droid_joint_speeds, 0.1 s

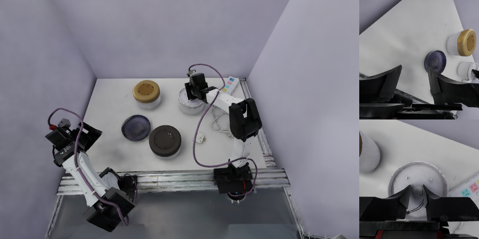R joints 21 110 79 -9 3 2, 486 -128 110, 74 22 -64, 29 -96 1, 36. L joints 43 44 39 -41 22 -13, 206 398 153, 73 16 -66, 54 -72 43, 78. Camera -135 6 857, 51 -5 -86, -8 -100 2

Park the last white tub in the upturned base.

[-0.02, -0.03, 0.52, -0.56, -0.05, -0.02, 1.00, 0.00, 0.00, 0.00, 0.00, 0.00, 0.00, 0.09]
